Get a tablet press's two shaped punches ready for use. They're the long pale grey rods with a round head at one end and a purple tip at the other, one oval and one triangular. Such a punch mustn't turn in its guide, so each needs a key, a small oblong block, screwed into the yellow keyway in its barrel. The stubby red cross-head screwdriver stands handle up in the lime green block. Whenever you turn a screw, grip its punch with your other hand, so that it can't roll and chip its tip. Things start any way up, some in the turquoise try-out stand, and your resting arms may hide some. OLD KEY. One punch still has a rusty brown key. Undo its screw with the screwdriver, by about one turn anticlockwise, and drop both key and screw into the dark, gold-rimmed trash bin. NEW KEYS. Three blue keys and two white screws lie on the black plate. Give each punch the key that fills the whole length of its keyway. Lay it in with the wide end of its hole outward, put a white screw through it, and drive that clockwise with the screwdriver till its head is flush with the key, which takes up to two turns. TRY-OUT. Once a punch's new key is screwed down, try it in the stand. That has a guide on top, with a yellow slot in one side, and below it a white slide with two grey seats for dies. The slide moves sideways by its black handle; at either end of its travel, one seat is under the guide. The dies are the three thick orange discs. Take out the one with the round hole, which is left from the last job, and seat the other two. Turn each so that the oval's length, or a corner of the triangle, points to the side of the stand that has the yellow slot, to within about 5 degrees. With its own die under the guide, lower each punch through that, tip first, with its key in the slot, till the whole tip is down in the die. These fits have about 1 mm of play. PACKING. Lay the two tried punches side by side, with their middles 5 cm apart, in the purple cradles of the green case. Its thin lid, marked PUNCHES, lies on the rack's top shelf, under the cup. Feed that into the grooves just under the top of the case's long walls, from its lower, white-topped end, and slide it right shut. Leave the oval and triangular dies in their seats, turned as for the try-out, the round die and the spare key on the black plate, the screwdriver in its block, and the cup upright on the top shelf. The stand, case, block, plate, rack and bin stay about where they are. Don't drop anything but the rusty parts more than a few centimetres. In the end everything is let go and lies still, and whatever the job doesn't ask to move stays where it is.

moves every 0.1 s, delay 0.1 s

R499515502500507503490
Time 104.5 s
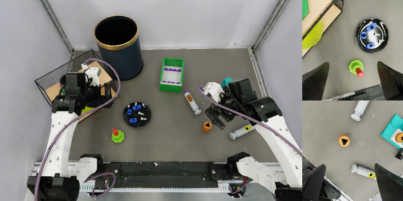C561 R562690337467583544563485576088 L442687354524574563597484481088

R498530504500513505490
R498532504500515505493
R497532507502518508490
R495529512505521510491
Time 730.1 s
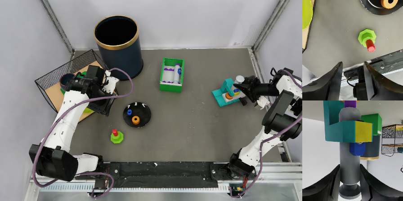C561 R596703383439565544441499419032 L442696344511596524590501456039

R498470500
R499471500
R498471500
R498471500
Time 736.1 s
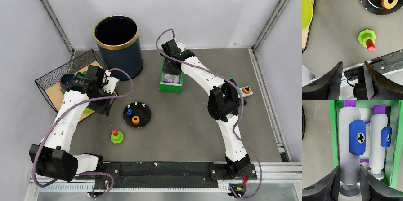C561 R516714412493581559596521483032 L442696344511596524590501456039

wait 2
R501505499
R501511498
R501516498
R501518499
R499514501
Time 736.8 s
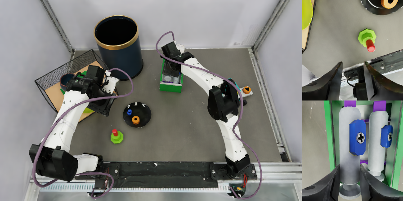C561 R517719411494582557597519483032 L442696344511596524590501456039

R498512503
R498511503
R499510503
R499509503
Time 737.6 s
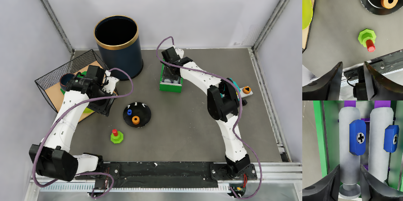C561 R516725411493581558596521483032 L442696344511596524590501456039

R500506500
R501504500
R501503499
R501503499
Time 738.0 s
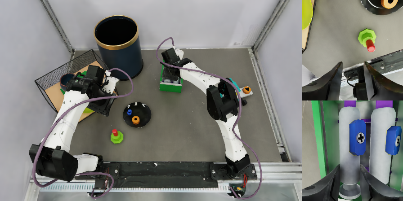C561 R516726412493580559596521483032 L442696344511596524590501456039

R501503499
R501503499
R501503499
R501503499
R501503498
R501502498
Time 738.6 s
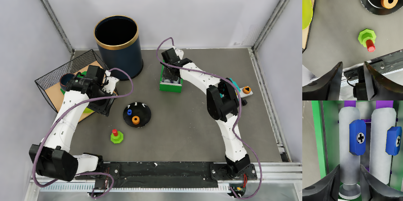C561 R516726412492580559596521483032 L442696344511596524590501456039

R501502498
R502502498
R501502498
R501502498499500500514
R501502498499500500506
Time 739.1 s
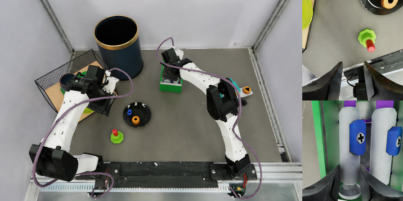C561 R516726412492580559596522483032 L442696344511596524590501456039

R502502498499500500505
hold
hold
hold
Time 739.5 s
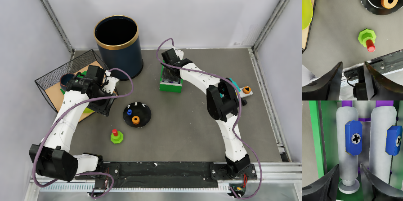C561 R516727412492581559596521483037 L442696344511596524590501456039

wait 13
R501492499 L491490507501500500500
R502486498 L482480513503500500500
R504480497 L474470520505500500500
R504480497 L480474515504502499500
R504474497 L481476512503504499500
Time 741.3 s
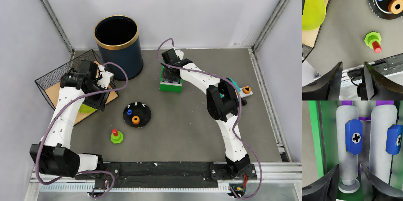C561 R516726411492581558596522483037 L435689350509595531592504461039

R504470497 L481478511501506499500
R505467498 L475474516502505499500
R504469499 L481479513502505499500
R507464496502499499500 L481481513503506499500
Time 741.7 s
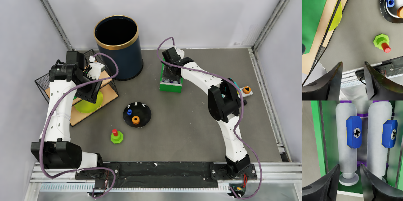C561 R517723409493582556596520483037 L427682356508594535592507462039

R510461494502498499500 L481483513503506499500
R513456492503498499500 L474479519505505499500
R511460495503498500500 L479483516504505499500
R516468487502496499500 L480486516504506500500
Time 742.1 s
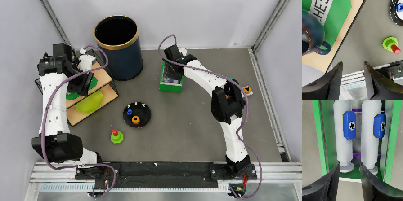C561 R520715406493582556596520483037 L419677362507592539592510462039

R523480478500495497500 L480487517505506500500
R529488468498493495500 L473485523506505501500
R522489476499494496500 L478488518505504501500
R520485478500493497500 L478491520506505501500
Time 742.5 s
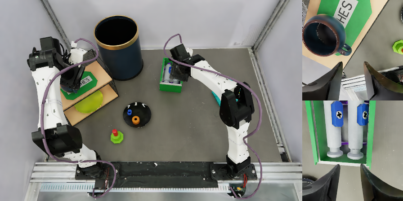C561 R528712398495584554598516485037 L410674368505590543591514462039

R520486478500492497500 L477494522506506502500
R524490472499492496500 L472493527508505503500
R520489478500493497500 L474493525508504503500
R517488482500493498500 L479496524508504503500
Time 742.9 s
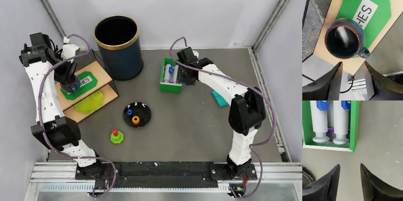C561 R535709390495585553599513489037 L402674373502589546590517461039

R514491485500493498500 L484496522508505502500
R513495484499494498500 L484495522509504503500
R512495485499494498500 L485496521508504502500
R509494488499495498500 L487496519507504502500
